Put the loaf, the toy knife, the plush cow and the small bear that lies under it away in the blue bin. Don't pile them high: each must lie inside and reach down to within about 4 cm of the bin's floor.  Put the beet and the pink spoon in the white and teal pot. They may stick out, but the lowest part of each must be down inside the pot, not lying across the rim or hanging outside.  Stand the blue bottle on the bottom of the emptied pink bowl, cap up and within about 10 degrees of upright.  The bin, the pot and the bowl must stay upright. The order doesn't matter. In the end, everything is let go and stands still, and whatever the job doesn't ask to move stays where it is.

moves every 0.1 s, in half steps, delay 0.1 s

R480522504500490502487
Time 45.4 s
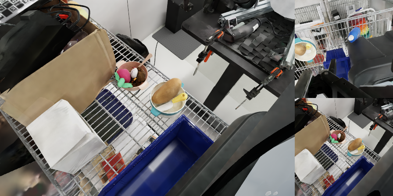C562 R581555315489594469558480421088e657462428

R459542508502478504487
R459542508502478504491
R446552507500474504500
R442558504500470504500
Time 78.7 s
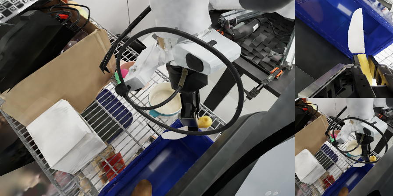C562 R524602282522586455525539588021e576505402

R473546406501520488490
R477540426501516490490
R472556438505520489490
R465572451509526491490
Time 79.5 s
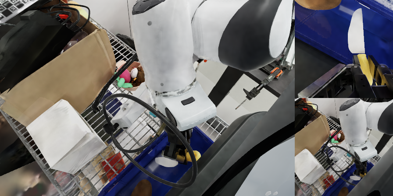C562 R520616267522586454543534584021e574522387

R471582467507528493490
R473572468506524495490
R477566470504522496490
R479558474502520498490
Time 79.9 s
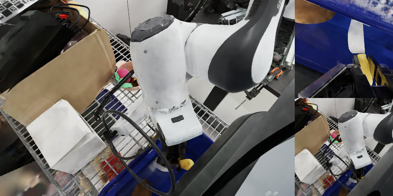C562 R518626265521587454552530580021e575530382

R482552476502518498490
R482546480500516500490
R484540481500512500490
R486536483500510502490
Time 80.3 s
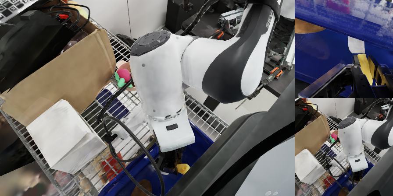C562 R517632263521586453557528577021e575535380

R489534485502508502490
R489534487502508504490
R491536487502508504490
R491532487502506504490
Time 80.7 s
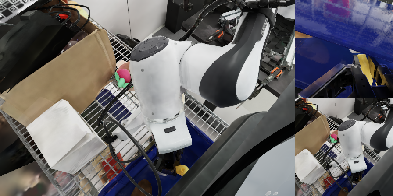C562 R517635263520586453558528577021e575538379

R491526489502506504490
R489520489502506504490
R489516489502506504490
R489516491502506504490
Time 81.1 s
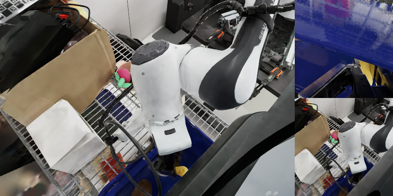C562 R517636262520586453558528577021e576539378

R491516491502506504490
R493516493502506502490
R495512494
R496506496
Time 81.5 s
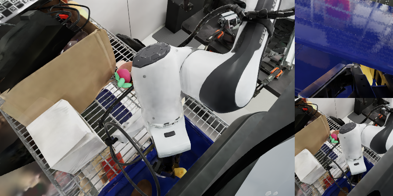C562 R516638261519586453559528576021e576540377

R496504500
R498502502
R498502504
R500502504
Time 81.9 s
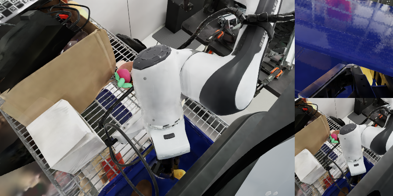C562 R515638261518586453560528575021e577541377

R500502504
R500502504
R500502504
R500502504
R500502504
hold
R502502502500500500518
R502502502500500500518
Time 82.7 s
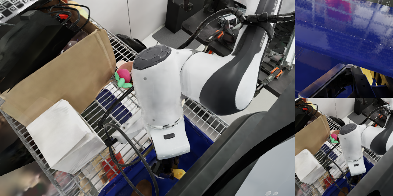C562 R515638261518587453560528575021e577541377

R502502502500500500518
R502498500500500500509
R500494498
R500490498
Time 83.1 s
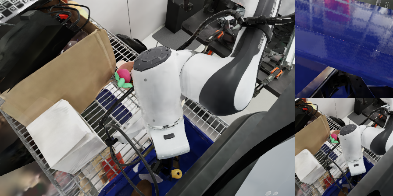C562 R515639262518587454560528575039e577542377

R500492498
R502492498
R502492500
R502492500
R502492500
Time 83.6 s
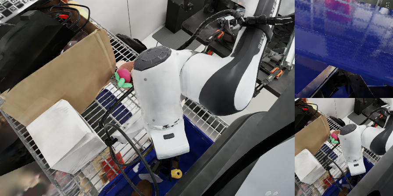C562 R515639261517587453560528575039e577542377

R517494510507498491500
R532498523517496484500
R539484534524500480500
R536466541528506479500
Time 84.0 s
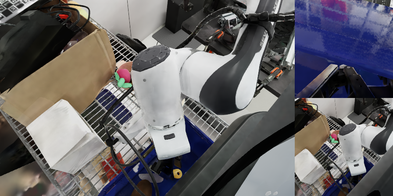C562 R517638263521588457560523576039e577540377

R514424541525522490500
R496390541522534500500
R483388558521542506500
R473398579521548510500
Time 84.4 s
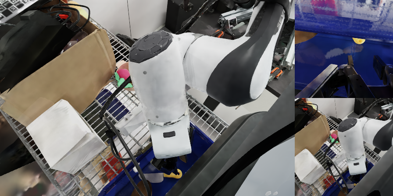C562 R518628265521590462570513570039e577532378

R467432600519548510500
R467460612517546508500
R474480601515538507500
R473490599513540507500
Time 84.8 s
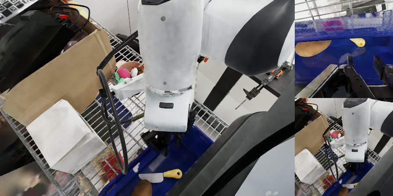C562 R511615275508594466584512553039e579515383

R471490595513542509500
R481492572511534507500
R481492574511534507500
R475492577511538509500
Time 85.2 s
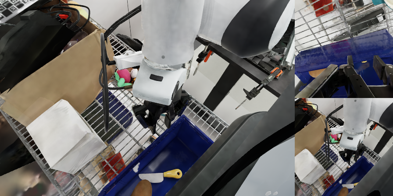C562 R505614288498596471592513536039e581506387

R480496562511532509500
R478498564511536509500
R478498564513540511500
R475500571513546513500
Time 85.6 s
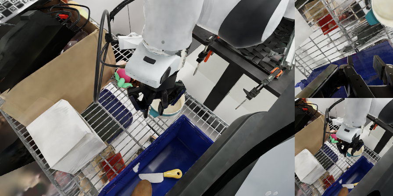C562 R500614298490597476597515519039e584501388

R473500573515550515500
R473502577515552515500
R473504577515552515500
R473506579513552513500
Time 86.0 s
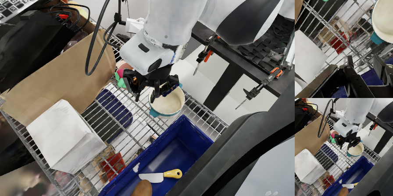C562 R494615309479597488598520494039e587498385

R471508579513550513500
R470510581513550513500
R469512579513548513500
R481510556509536511500
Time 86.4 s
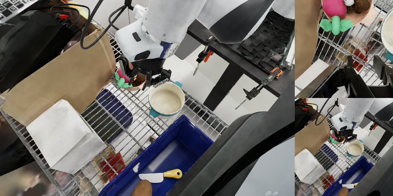C562 R489617322472596501591528470039e590497382

R484510548509532509500
R488512541509530507500
R486514540511530507500
R491514527509522505500
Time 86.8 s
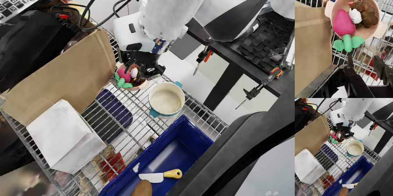C562 R485617331468594510583533455039e592497380

R492514521509518505500
R492514517508516503500
R492514517508514503500
R489512513508514503500
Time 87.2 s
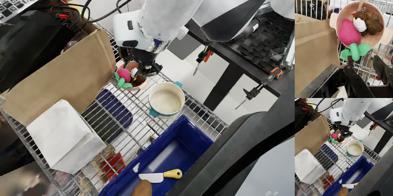C562 R484618336467593515577536447039e593498378

R487512511508512503500
R487512509508512503500
R485512509508512503500
R486510503508508503500
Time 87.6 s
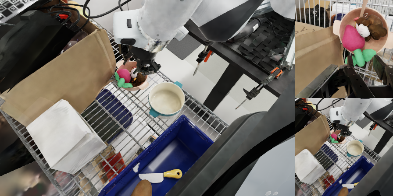C562 R484619339467592519572538442039e593498377

R488508497508504501500
R489508491506502501500
R489506489506500501500
R489506489
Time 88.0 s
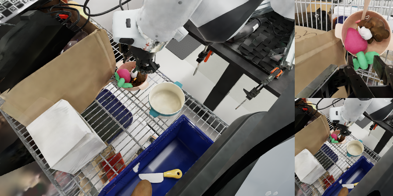C562 R483619340467592521570539440039e593499377

R489508491506500499500
R491508491
R491506493
R494504497
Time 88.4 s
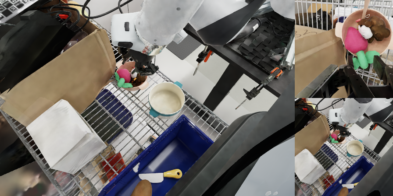C562 R483620339467592523570540441039e592500376

hold
hold
R502498502
R504498502
